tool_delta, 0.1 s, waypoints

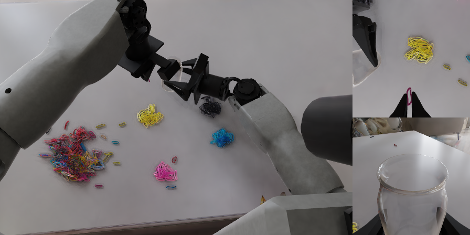R 54 881 506, -92 18 36, 36 0 93, 54. L -16 785 444, 18 97 -15, -62 0 -78, 5. Camera 938, 7 92 39, 100 -7 0

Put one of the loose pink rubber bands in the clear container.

R498499500499499500495 L509471496502502499497
